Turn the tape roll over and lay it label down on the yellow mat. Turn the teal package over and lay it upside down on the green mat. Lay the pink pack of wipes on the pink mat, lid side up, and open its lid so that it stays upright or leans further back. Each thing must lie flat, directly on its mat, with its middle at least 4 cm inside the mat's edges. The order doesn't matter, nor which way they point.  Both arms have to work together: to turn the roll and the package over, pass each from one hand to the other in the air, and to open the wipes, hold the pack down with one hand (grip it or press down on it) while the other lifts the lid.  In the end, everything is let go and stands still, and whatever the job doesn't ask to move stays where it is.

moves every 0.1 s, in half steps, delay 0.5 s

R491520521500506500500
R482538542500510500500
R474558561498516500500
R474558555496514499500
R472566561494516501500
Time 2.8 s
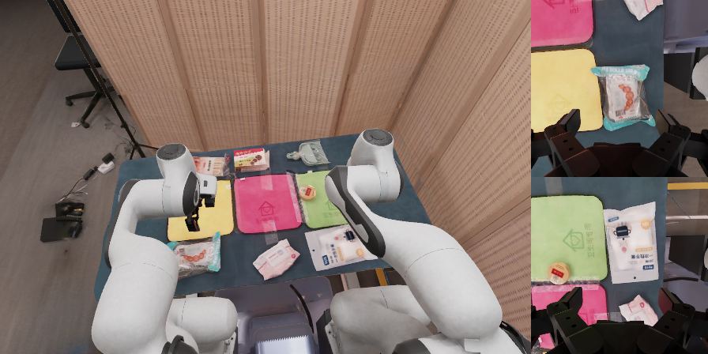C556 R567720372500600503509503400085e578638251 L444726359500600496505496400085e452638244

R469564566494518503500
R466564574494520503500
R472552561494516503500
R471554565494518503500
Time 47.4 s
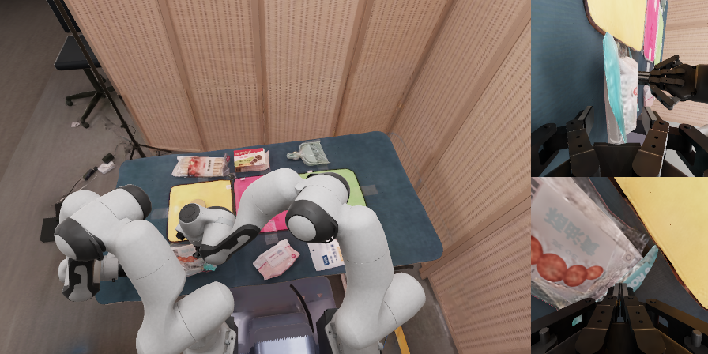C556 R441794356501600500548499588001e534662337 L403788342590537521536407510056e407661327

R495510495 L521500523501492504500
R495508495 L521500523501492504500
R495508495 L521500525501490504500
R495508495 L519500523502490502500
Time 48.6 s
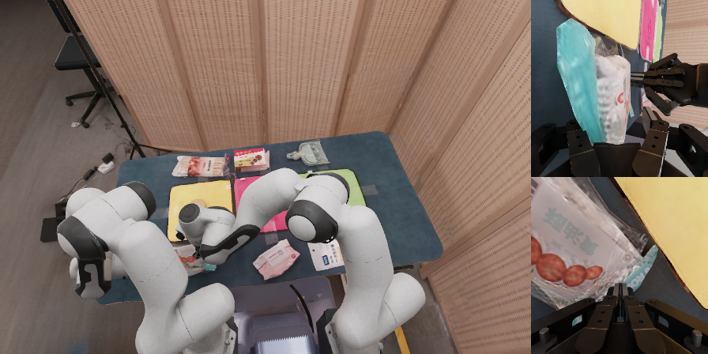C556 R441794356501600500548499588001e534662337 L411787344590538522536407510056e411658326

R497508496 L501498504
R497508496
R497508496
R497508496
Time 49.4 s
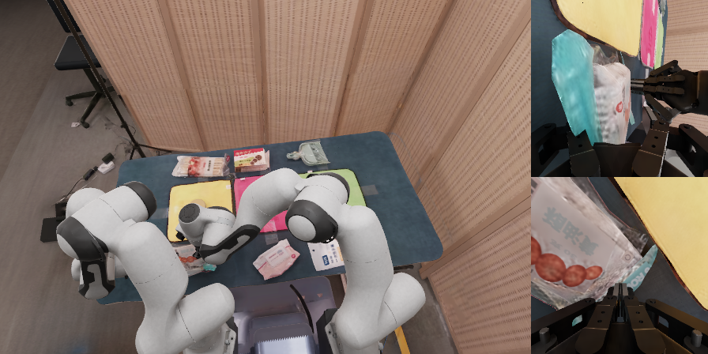C556 R441794356501600500548500588001e534662337 L411787346588539526538408510056e411656325

R497508496 L498500500500500500460
R495506495 L498500500500500500463
R495502495 L498500500500500500476
R495502495 L500500500500502498477
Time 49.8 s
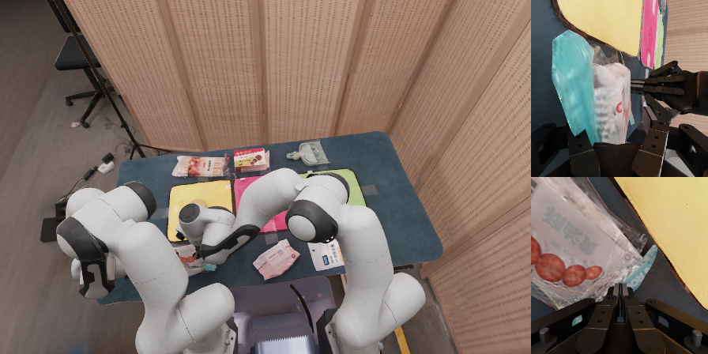C556 R441794356501600500548500588001e534662337 L411787346588539526538408510054e411656325

R495502495 L500500500500502498477
R495500495
R495500495
R495500495
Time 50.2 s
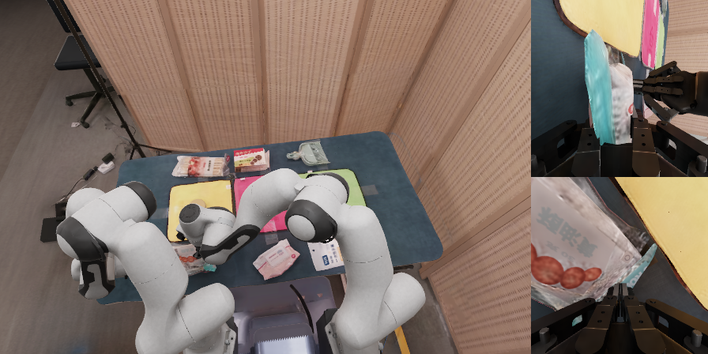C556 R441795356501600500548500588001e533663338 L411787346588539526538408511023e411656325

R495500495
R495500495
R495500495
R495500495
R495500495
R495500495
R495500495
R497500496
R497500496
R497500496
R497500496
R497500496
R497500496
R497500496
R497500496
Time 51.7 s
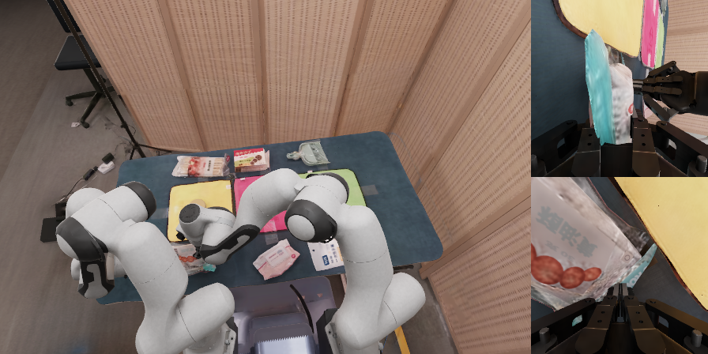C556 R441795357501600500549500587001e533663338 L411787347589539525538408510023e411657325

R497470496500500500540
R497440496500500500540
R497424494500500500540
R503400492496502501540
R513380492490506503535
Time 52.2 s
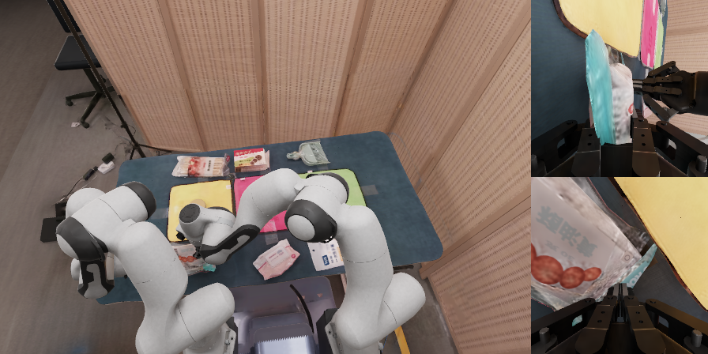C556 R441795357501600500549500587001e533663338 L411787347589539525537408510023e411657325

R531382498490506501523
R569400515482512500510 L496504497
R600422523476520501500 L492502497
R599446517478516499500 L492502497
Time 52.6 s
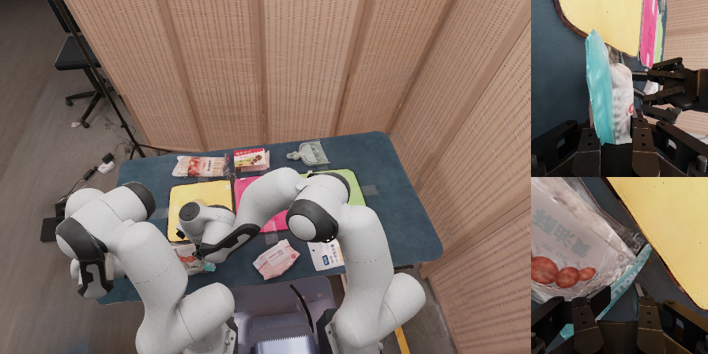C556 R440791357500600500550500587041e535661337 L411787347589538525536407510023e411657325

R609456517476518501500 L488476496
R610456511472520500500 L484448496
R593458500476514501500 L484444496
R598454505476516501500 L497420506508500503490
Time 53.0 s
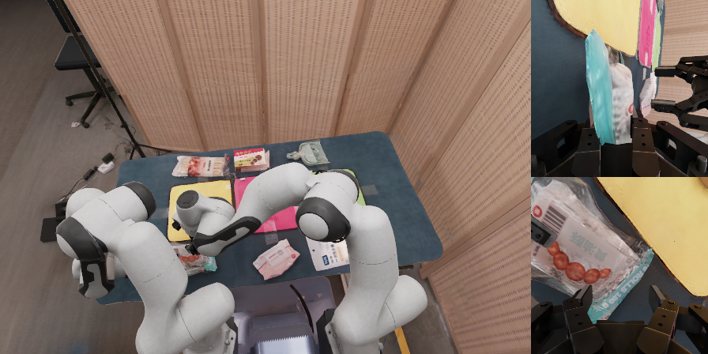C556 R439780358496600493556507583064e540657336 L412787347589537525536407510023e411657325

R602452504473520503500 L514402514516502502490
R589458498478514501500 L522412513514504500490
R596456503478516501500 L548422521524506501490
R601456501474518501500 L567434529534510501490
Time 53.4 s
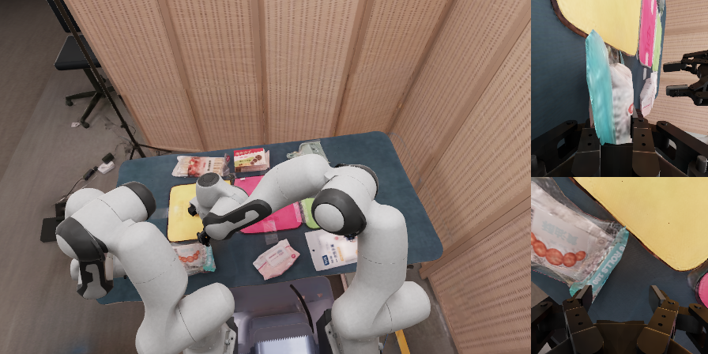C556 R450776363492598481566520573064e550653338 L410786346589538525536408511023e411656325

R587460496478514501500 L567450525534510501490
R595458499475516503500 L576454532540510499490
R597458499473520503500 L581454541544508500490
R586462493477516503500 L567460539540504499490
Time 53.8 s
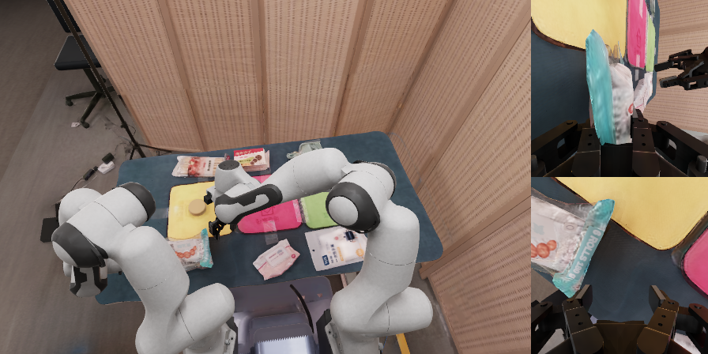C556 R460773366486594469573531561064e558651339 L410777348589538526537407506023e414651320

R591460498477516503500 L571456544542504500490
R593458496473518504500 L575452546546506500490
R580460491477514505500 L563456541540504499490
R586458493477518505500 L569452542542504500490
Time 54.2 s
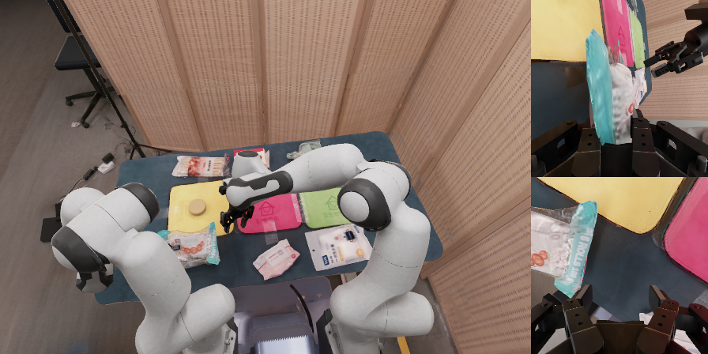C556 R470770370480589459579539547064e566649339 L418771351591534525537408490023e418646316

R587458496475520507500 L575450544546506500490
R576460488479516505500 L563454539542504500490
R580460492477518507500 L571452540544506500490
R584458493473520506500 L575450544547506498490
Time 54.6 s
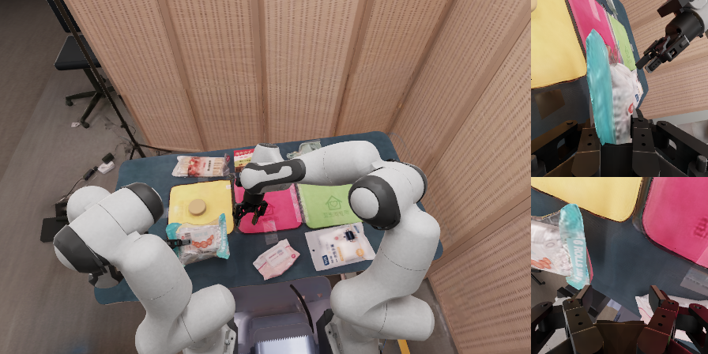C556 R481767374473583451583546531064e572648338 L428767357592528526535411471023e421644315

R570462489477516507500 L564454537540504499490
R571460495477520507500 L569452540542504500490
R569456499475522509500 L573450542547506498490
R555458495479518507500 L562454537540504499490
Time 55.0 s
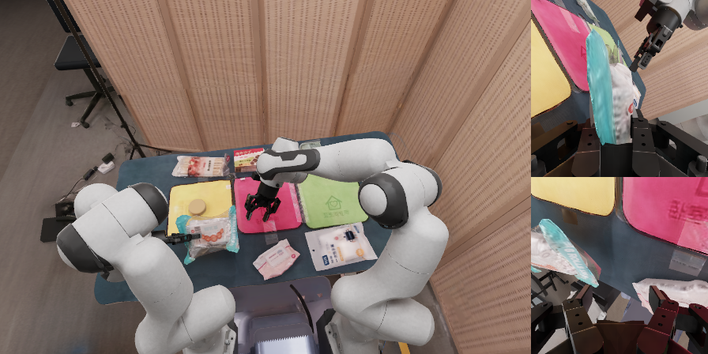C556 R491763377464575445585551514064e579648338 L437764362594524526533418453023e424643315

R557456499477520509500 L568452537543504498490
R554452503472524510500 L571450540545506498490
R542454500477520509500 L562454535541504497490
R544454504473524508500 L568454535542504500490
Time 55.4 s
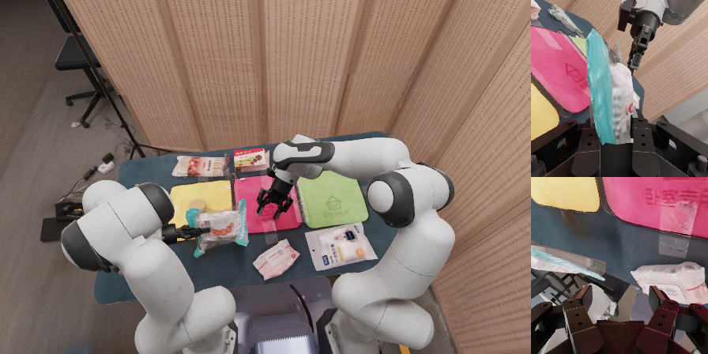C556 R501761379456567440585553497064e584648337 L447760367595518525530428437023e427642315

R540452505470526510500 L571450540545506498490
R530456502473522508500 L560454534538504499490
R529456506472524510500 L566452537543506498490
R527454508468528512500 L567450543547506498490
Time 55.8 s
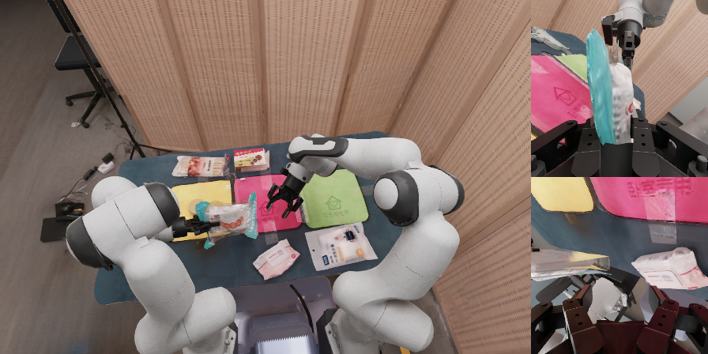C556 R511758382446557439581554479064e589648336 L458755373597512522525443422023e430641316

R520456505472524512500 L555454540540504499490
R521456507472526514500 L561454544542506500490
R519454509470528514500 L566450547545508498490
R513456508474524513500 L555456542541506497490
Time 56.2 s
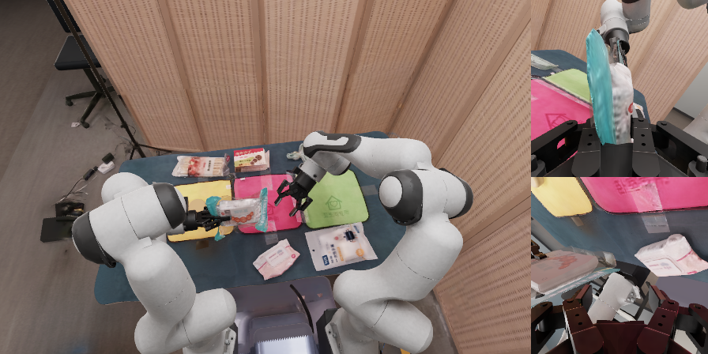C556 R517756384438550439577552463064e593649336 L467752377598508519521457412023e433641316

R515454508472526512500 L563454545543506498490
R513454508470528514500 L566454547545506498490
R509456505474524513500 L555458542539506497490
R513456506472526514500 L536468529527504497490
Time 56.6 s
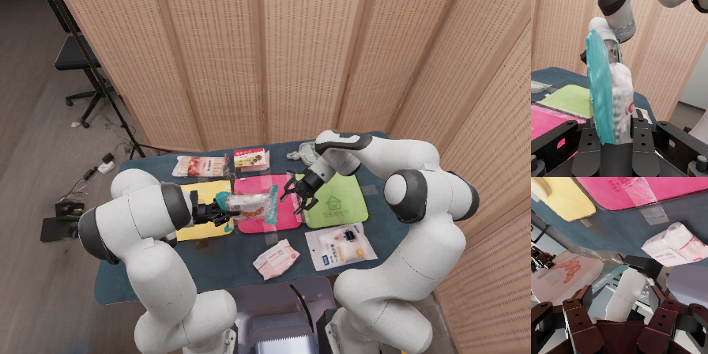C556 R521754386429540442570548446064e596650336 L476748382599505516517475405023e436641317

R515454506470530514500 L517478520516500498490
R517450506466534516500 L504484517510496497490
R519450507464538515500 L498486514508494497490
R522450505462538515500 L498486514508494497490
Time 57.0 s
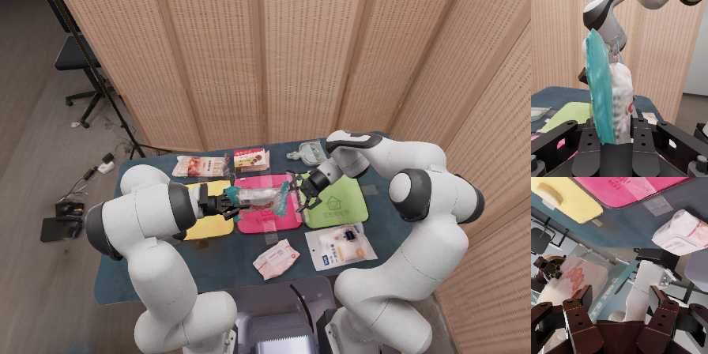C556 R523752388421532447562542433064e599651336 L484744387599502512512491401023e439641318

R522450505462540515500 L498486512508494497490
R514456498474528513500 L499488510506496497490
R514456498476526511500 L499490506
R512456498479524509500 L500492502
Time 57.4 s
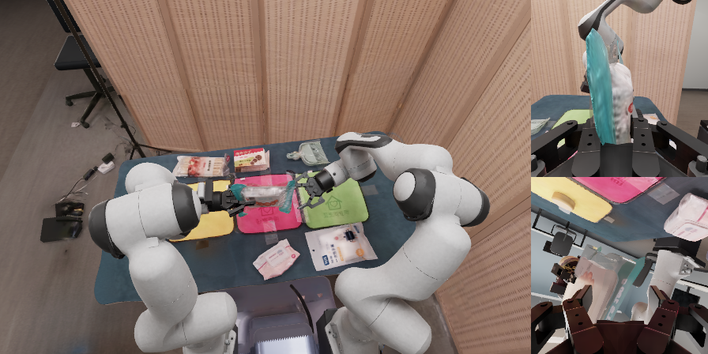C556 R525749391413521455549532419064e602652336 L488742388600502509509497400023e440641318

R510454499479526509500 L500494500
R512454498481526508500 L500496500
R515454496481524508500
R517454496481524506500
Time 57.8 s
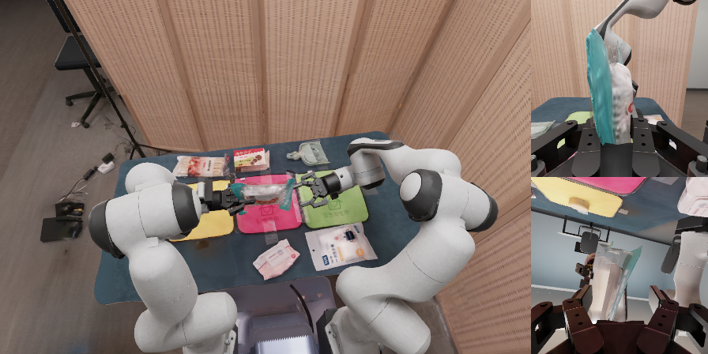C556 R529747394405509469532518407064e606652334 L488741390599501511511500401023e440641318

R515454494485522504500
R512458489492516503500
R508460487498510502500
R504464486500508502500
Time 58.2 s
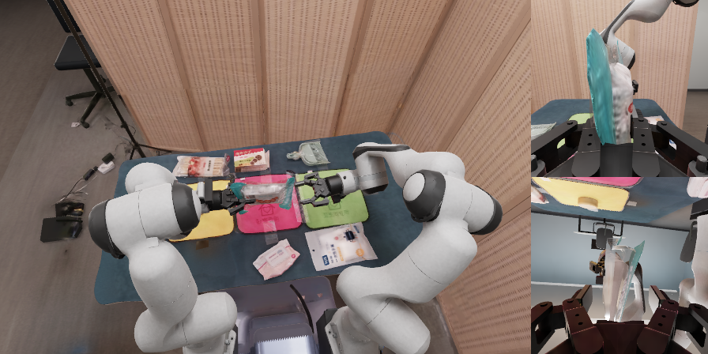C556 R530745396402503479521507402064e607652333 L488740390599500511511500401023e440641318

R502464488502506502500
R502464488502506502500
R502464488502506502500
R504470488
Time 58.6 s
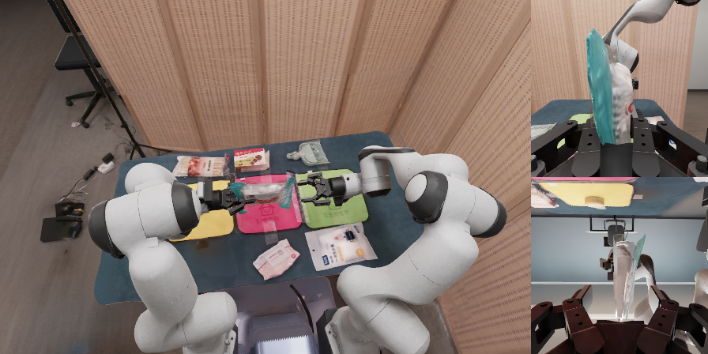C556 R532744397401501486514500401064e608651331 L488740390599500512512500401023e440641318

R505478491
R505486495504502497500
R500492498506500497500
hold
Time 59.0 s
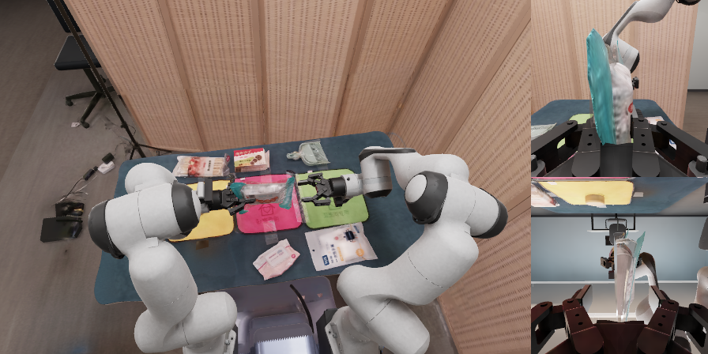C556 R532743397401499487513499401064e607650330 L488740390599500511511501401023e440641318

R496500501
R497504504
R499504504
R499504504
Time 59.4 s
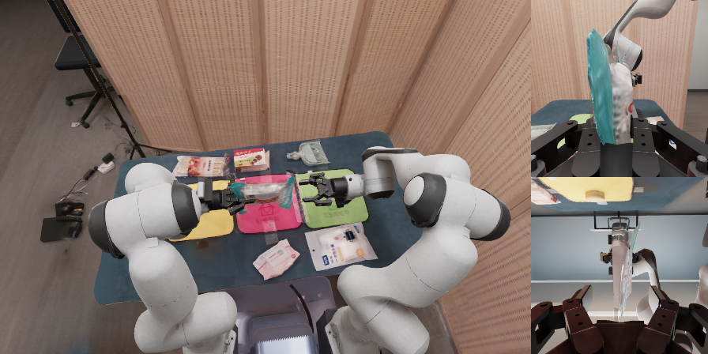C556 R533740395401500489511498401064e605647327 L488740390599500511511501401023e440641318

R499504504
R499504504
R499504504
R499504504
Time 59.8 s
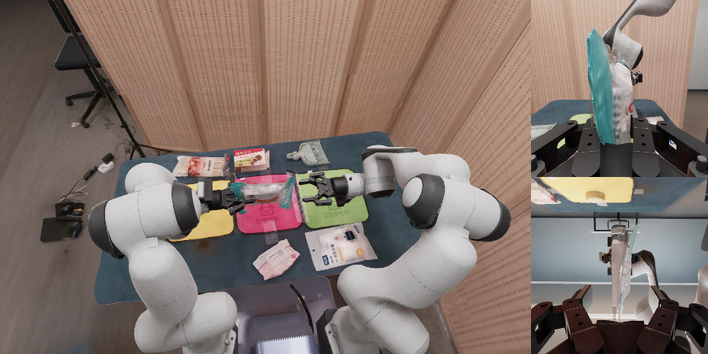C556 R532739395401501488512500401064e603646326 L488740390599500511511501401023e440641318

R499504504
R501502506
R501502506
R501500506
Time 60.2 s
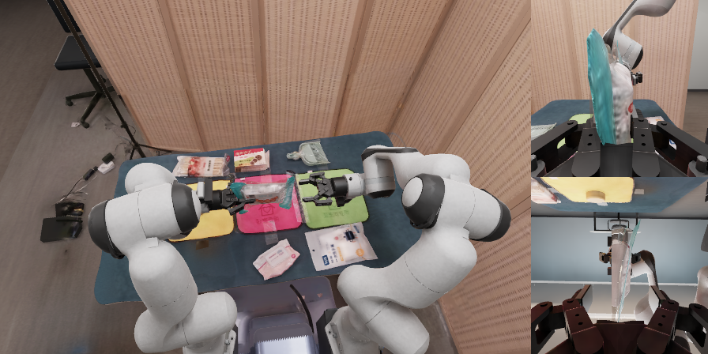C556 R532739395401501488512501401064e603646326 L488740390599500511511501401023e440641318

R501500506
R501500504
R472500500
R442502494
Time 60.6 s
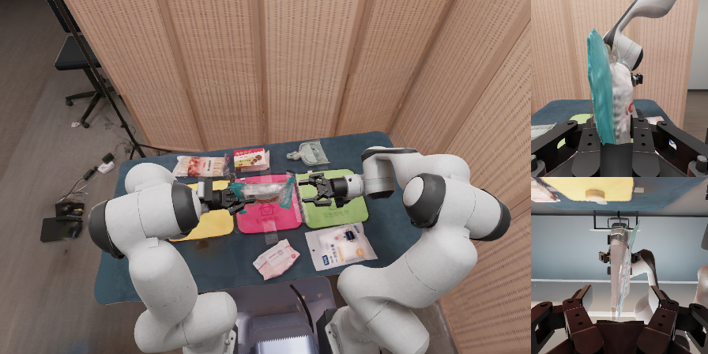C556 R532739395401499488512500401064e604647327 L488740390599500511511501401023e440641318

R444502493
R435506485
R438506484
R442508484
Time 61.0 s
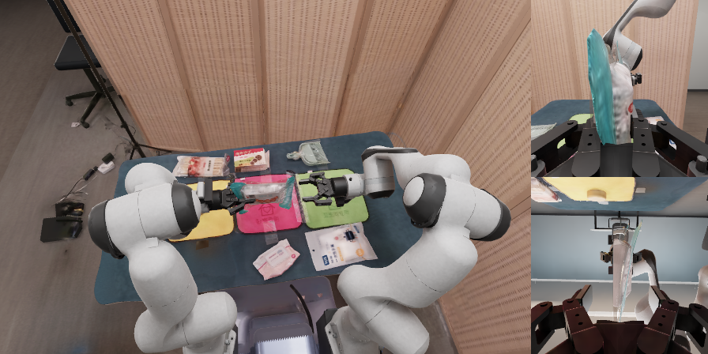C556 R532739396401500489511501401064e604647327 L488740390599500511511501401023e440641318

R458508484
R464508483
R468506486
R470506486
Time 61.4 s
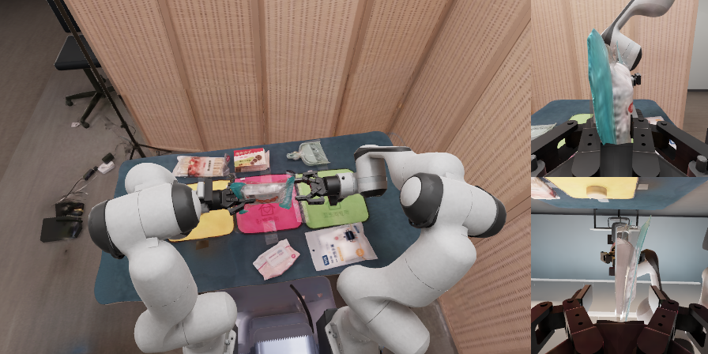C556 R525739396401499488512501401064e602647328 L488740390599500511511501401023e440641318

R472506486
R472506484
R474506484
R474506484
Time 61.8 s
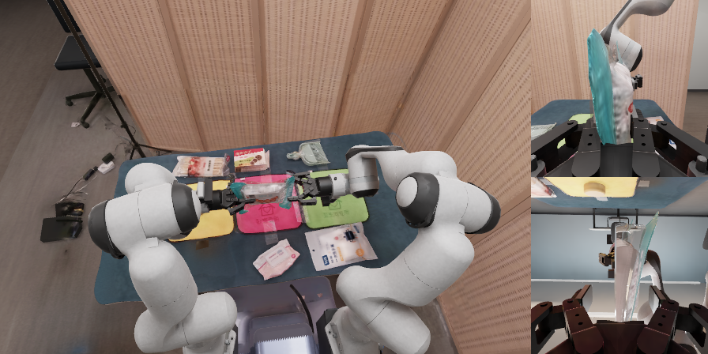C556 R518739395401499488512501401064e600647329 L488740390599500511511500401023e440641318

R476506485
R482506485
R488506486
R493506489
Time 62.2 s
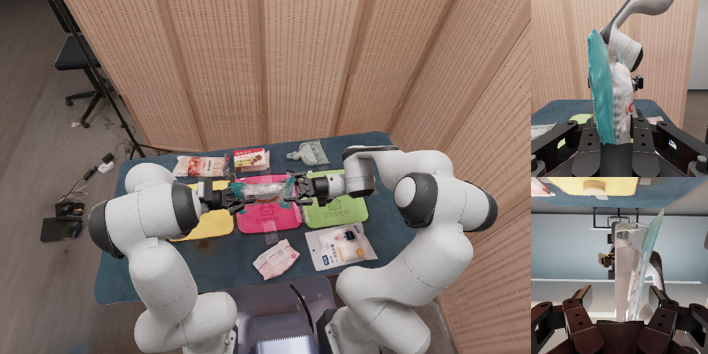C556 R515739395401499488512501401064e599646330 L488740390599500511511500401023e440641318

R495506489
R495506489
R497504492
R499502494
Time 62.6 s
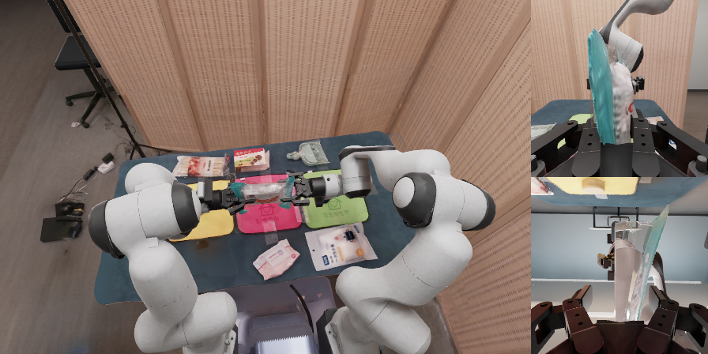C556 R512739395401499488512501401064e599646330 L488740390599500511511500401023e440641318

hold
R504498499
R504498501
hold
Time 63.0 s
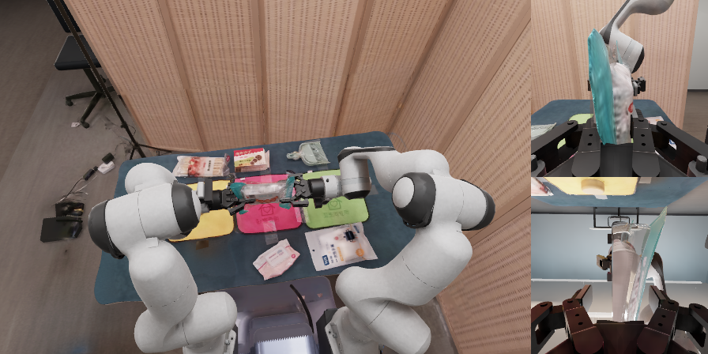C556 R511740394401499488512500401064e598646330 L488740390599500511511500401023e440641318

hold
hold
hold
hold
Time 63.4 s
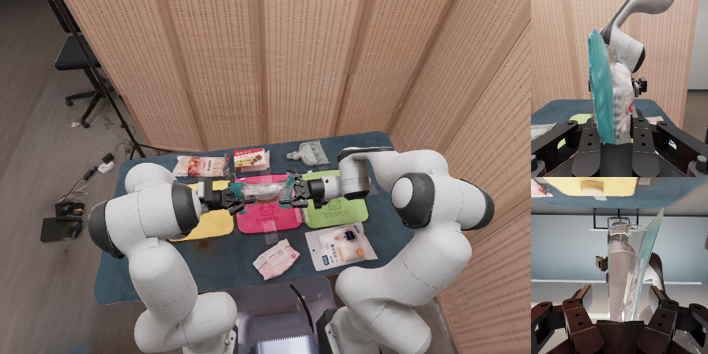C556 R511740394401500488512501401064e598646330 L488740390599500512512500401023e440641318

R500498500498500502460
R500498500498500502460
R500498500498500502460
R500498500498500502460
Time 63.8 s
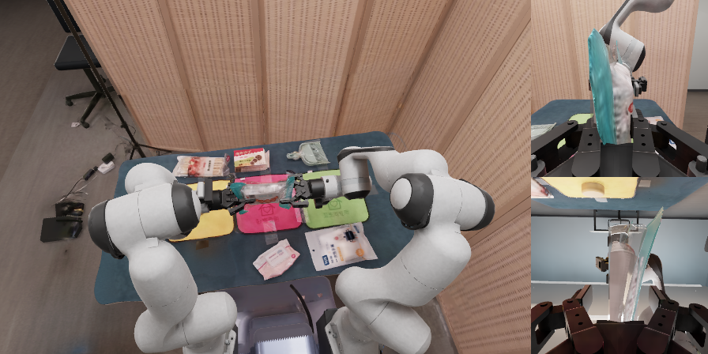C556 R511740393401501488512501401064e597645329 L488740390599500512512500401023e440641318

R500496502500500502469 L503498496
R501496504500500502478 L506498497
R501496504500500502478 L504498497
R501496504500500502478 L504498497
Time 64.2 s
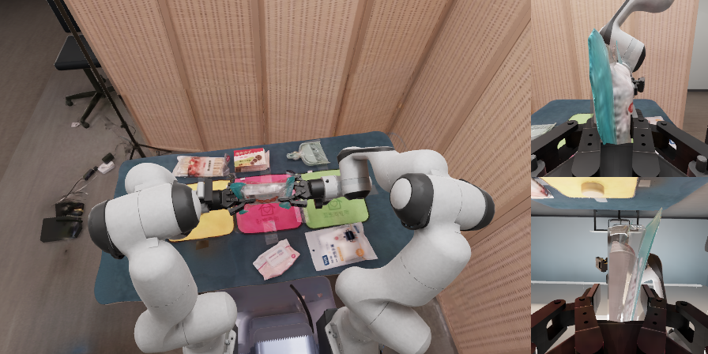C556 R511740393401501488512501401038e597645329 L488740390599500512512500401023e440641318

R499496504 L504498497
R499496504 L504498497
R499496504 L504498497
R499496504 L504498497
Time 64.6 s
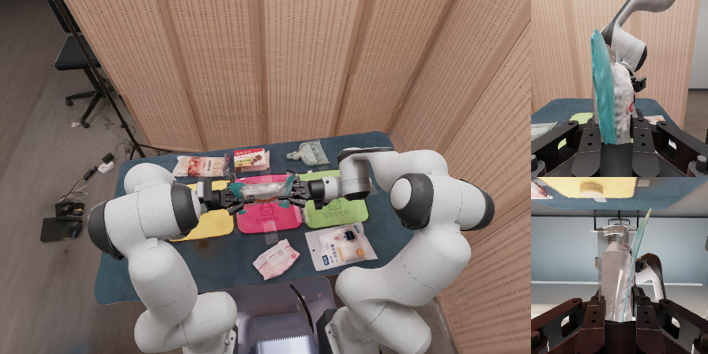C556 R511740393401500489511500401022e597645329 L487740390599501512512500401023e440640318

R499496504 L504498497
R499496504 L504500499
R499498504 L504500499
R499498504 L504500499
R499498504 L504500499
R499498504 L504500499
R499498504 L504502499
R499500504 L504502499
R499500504 L504502499
R499500504 L504502499
R499500504 L504502499
R499500504 L504502499
R499500504 L504502499
R499500504 L486502496500500500540
R499500504 L470502496500500500540
R499502504 L441502492500500500540
R498504500 L408506494500498502540
R499508494 L381508498499496504537
R497510490 L394506508500494502524
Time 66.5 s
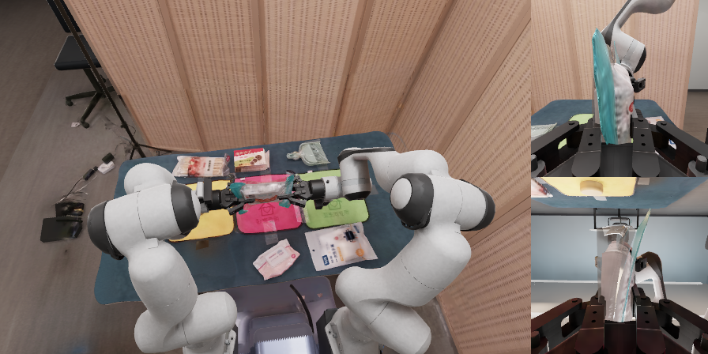C556 R511739393401500489511500401022e597645329 L487740390599500512512501401022e440640318

R499508490 L400510509505504505512
R499508490 L409516504511516506500
R499506492 L441524502517528508500
R501506492 L469532506523536507500
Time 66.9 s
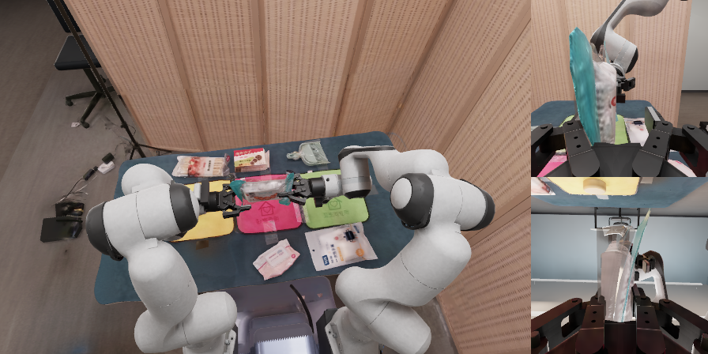C556 R511738395401499489511501401022e597645330 L484739386600499509509500400067e439640318

R526516505517500492490 L495538507527540508500
R552528517534500488490 L513542506527544508500
R577534526548498486490 L521542507529544508500
R592536535556498485490 L522540505529546508500
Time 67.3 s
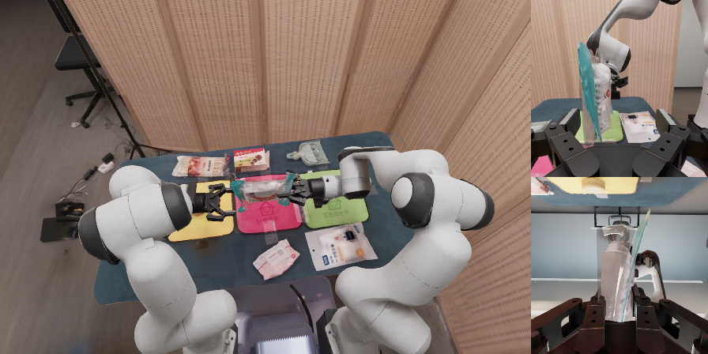C556 R511739394401498489511500401022e598646330 L473738383600501503503502400085e436641317

R597534541558498486490 L519538507529544508500
R595534541560498488490 L515536506529544508500
R565524529545496492490 L500530514522530505500
R563526529545496492490 L502532514522530505500
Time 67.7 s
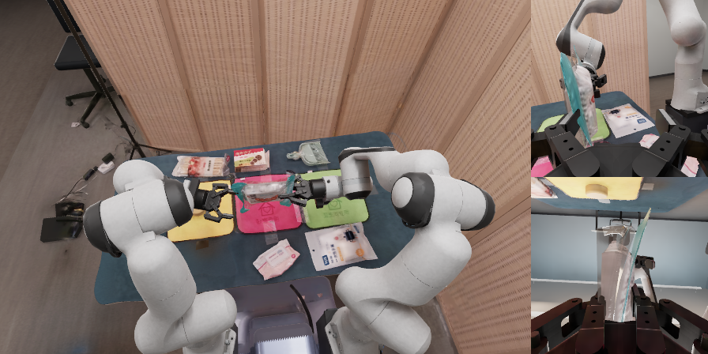C556 R514742395401502489511506401022e598646330 L475740380598506482482512402085e435643322

R564532531548496490490 L503534510524532505500
R576538536554496489490 L509536507527538506500
R587538540558496488490 L517538508529542506500
R593540543560496488490 L523540511529544508500
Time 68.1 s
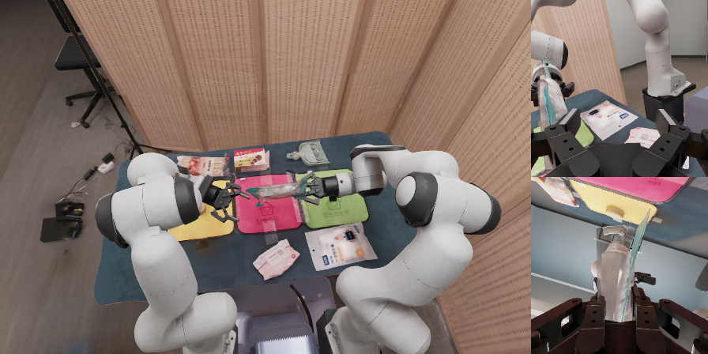C556 R527747400401512492511531405022e601647329 L482743377591513460458522412085e439646326

R595540543560496488490 L522542515531544508500
R593540543560494488490 L522544517531544508500
R591540542560494488490 L522544517531544508500
R591540542560494488490 L522544517531542506500
